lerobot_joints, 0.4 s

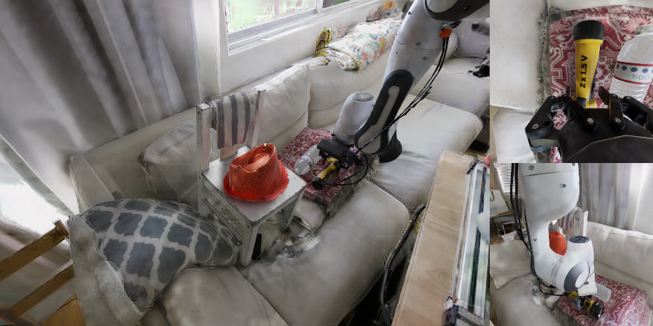R joints -35 64 1 -113 -36 183 93, 466 -235 170, 10 0 -99, 99 -4 10, 65. Camera 272 534 900, 48 -54 -69, -78 -62 -6
{"j1.pos": -35.3, "j2.pos": 63.7, "j3.pos": 0.9, "j4.pos": -113.2, "j5.pos": -36.2, "j6.pos": 182.8, "j7.pos": 92.9, "grip.pos": 73}

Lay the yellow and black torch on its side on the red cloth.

{"j1.pos": -41.1, "j2.pos": 46.8, "j3.pos": 6.7, "j4.pos": -125.6, "j5.pos": -36.9, "j6.pos": 176.6, "j7.pos": 91.5, "grip.pos": 100}
